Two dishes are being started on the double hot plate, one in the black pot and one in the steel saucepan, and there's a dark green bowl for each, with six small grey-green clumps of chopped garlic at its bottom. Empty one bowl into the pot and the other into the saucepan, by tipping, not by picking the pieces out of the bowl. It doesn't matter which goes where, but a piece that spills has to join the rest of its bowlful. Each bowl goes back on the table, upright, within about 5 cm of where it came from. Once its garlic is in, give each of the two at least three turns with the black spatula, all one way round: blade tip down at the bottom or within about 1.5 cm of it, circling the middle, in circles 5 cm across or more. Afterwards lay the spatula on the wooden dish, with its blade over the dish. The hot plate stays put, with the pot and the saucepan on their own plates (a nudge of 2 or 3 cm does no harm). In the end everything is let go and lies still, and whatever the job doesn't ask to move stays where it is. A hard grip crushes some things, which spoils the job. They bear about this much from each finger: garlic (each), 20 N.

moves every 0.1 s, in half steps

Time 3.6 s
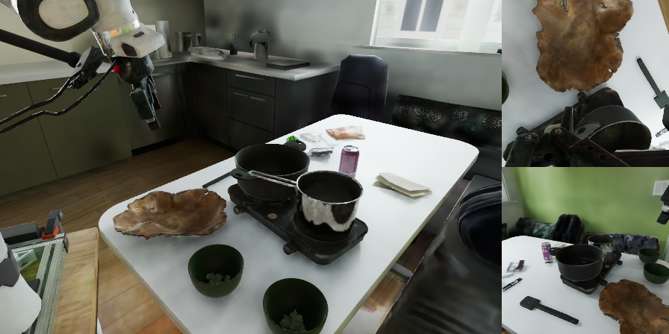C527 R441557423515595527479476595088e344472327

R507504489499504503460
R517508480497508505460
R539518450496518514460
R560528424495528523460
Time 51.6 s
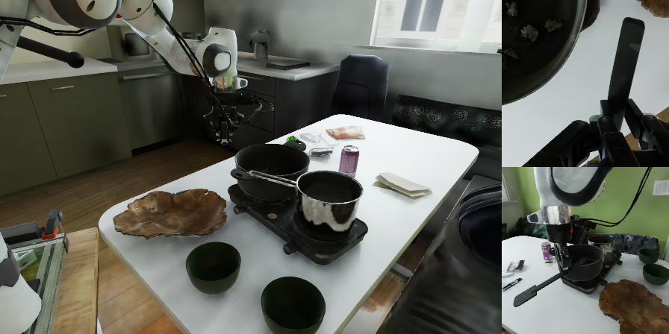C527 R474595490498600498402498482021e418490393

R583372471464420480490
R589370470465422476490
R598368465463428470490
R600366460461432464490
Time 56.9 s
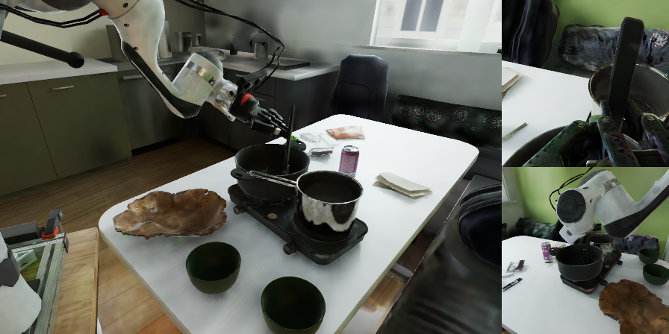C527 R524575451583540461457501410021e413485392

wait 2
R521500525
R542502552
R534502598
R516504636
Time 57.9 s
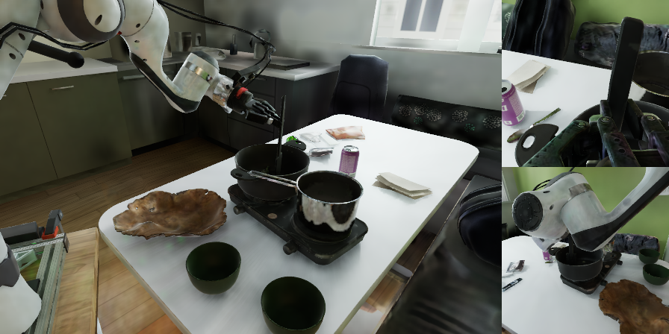C527 R518575475584539463459502409021e413496402

R390496457496506501490
R408496408
R454494368
R489492348
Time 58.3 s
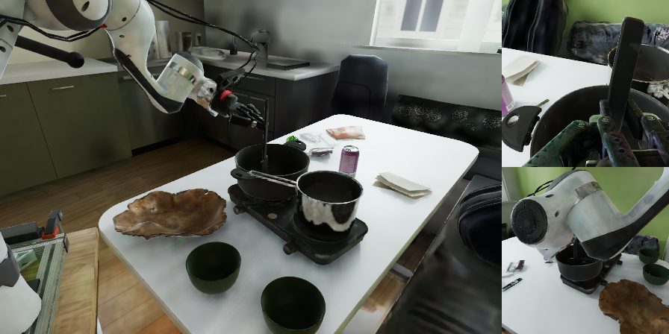C527 R508576469584538461457501410021e409492400

R537492366
R576496396
R591496456
R595496508
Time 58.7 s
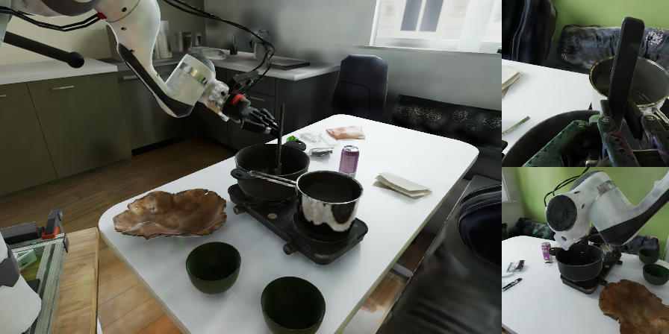C527 R519576455583538459455502411021e412487395

R563494566
R538494612
R485500624
R443504617
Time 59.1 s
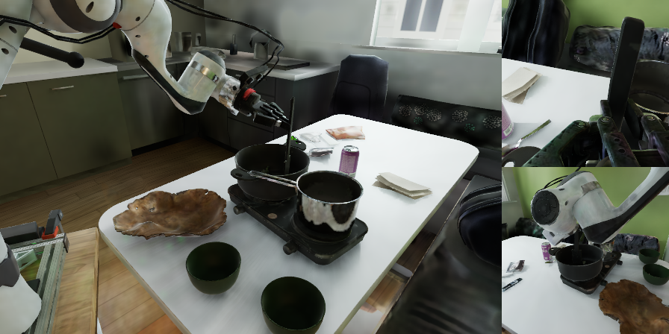C527 R525574468584538462458503409021e415494399

R404504573
R381500529497504503490
R391498468497504503490
R406496417
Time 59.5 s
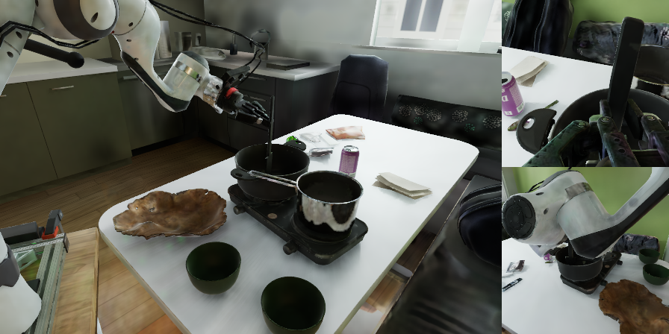C527 R511576476584538462458502409021e410495403

R451496373
R486492349
R535492367
R573494395
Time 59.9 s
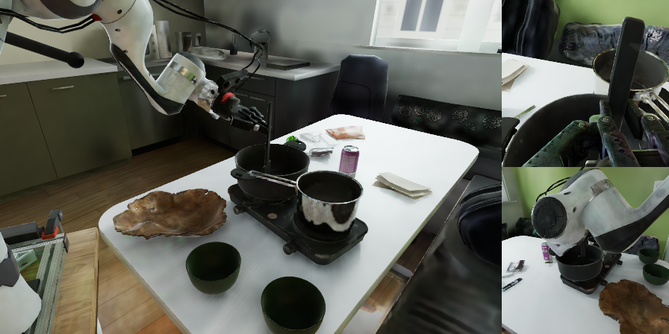C527 R511576460583538459456501410021e409488397

R592496454
R596496505
R564496563
R539496609
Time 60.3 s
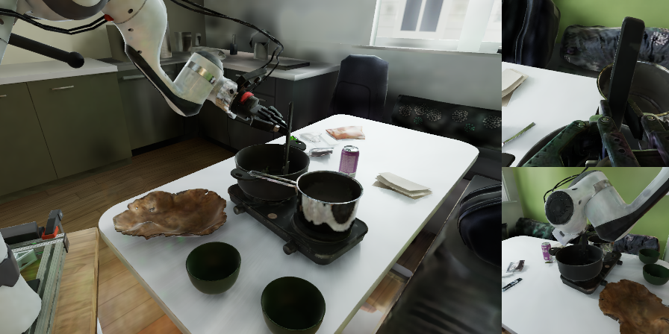C527 R524574458583539461456503410021e413489396

R489500623
R445504618
R406502574494502502490
R381500534494504502490
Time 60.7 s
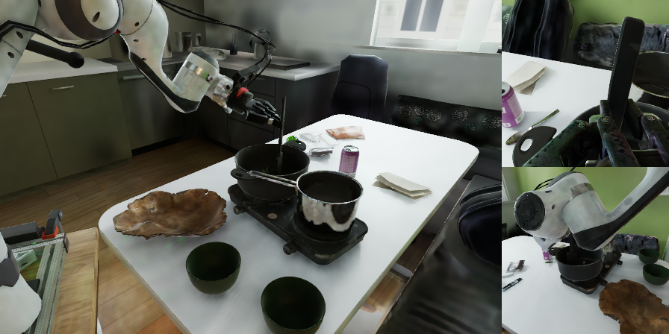C527 R518575474584539463459503409021e413496402

R390498472495504504490
R403496420
R450496375
R486492349
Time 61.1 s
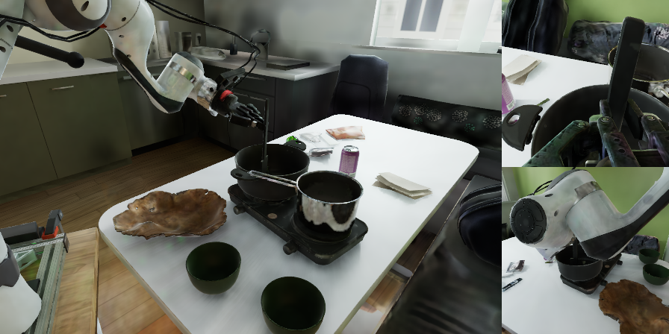C527 R508576469584538461457501410021e409492401

R535492365
R572494391
R589496451
R595498501
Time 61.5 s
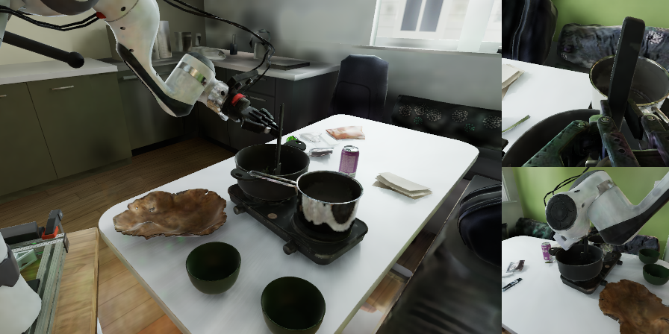C527 R519576455583539459456501410021e411487395

R566496561
R543494608
R505502616
R477508604
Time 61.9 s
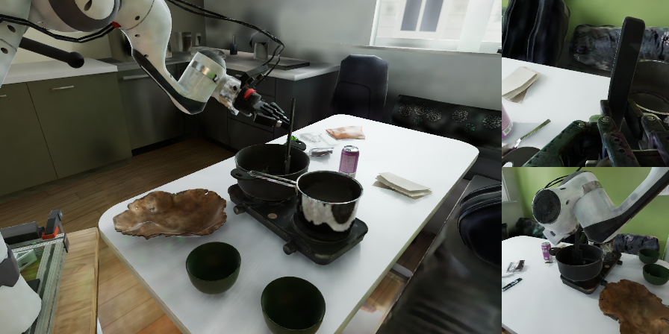C527 R525574467584539463458503409021e415493399

R471508566
R478504536
R489500512496504501490
R497496499497504503490
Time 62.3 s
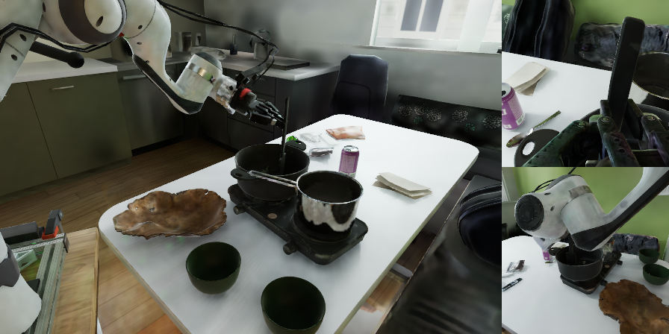C527 R523576474584539463459503409021e414498403

R496496495497504503490
R496496495497504503490
R497496497
hold
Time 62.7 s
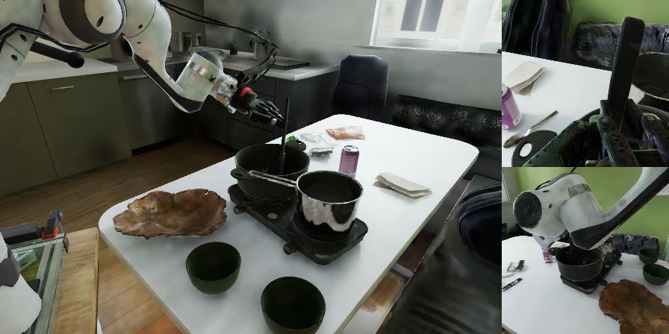C527 R523575473583540461457502410021e414498403

hold
R496500501
R496502501
hold
